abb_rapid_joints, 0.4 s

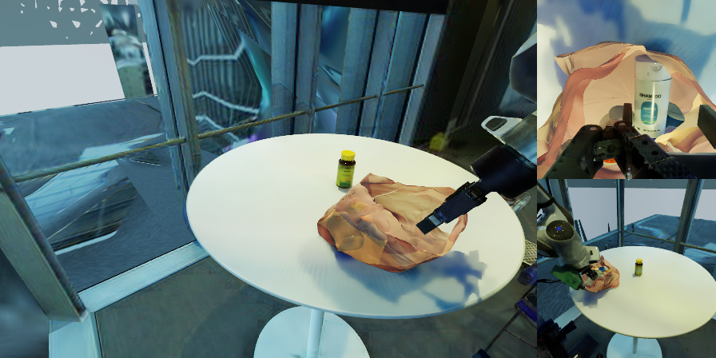R joints -2 -5 20 -155 88 165 -74, 449 125 97, 41 39 -83, -23 92 32, 63. Camera 281 567 404, 75 -45 -48, -53 -85 -2
MoveAbsJ [-1.8,-5.2,19.9,-155.1,88.4,165.1,-74.4], vmax, fine, tool0;
g_MoveTo 63.0;

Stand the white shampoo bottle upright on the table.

MoveAbsJ [-0.1,13.2,19.9,-141.7,105.5,170.5,-93.5], vmax, fine, tool0;
g_MoveTo 62.9;
